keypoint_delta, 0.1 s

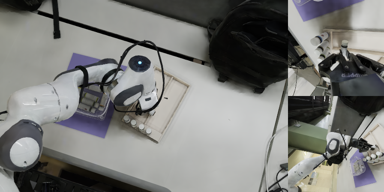R 11 1274 187, 8 95 -29, 51 21 84, 22. Camera 1334, -1 98 19, 100 1 0

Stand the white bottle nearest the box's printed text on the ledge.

R544485472454511551430501517
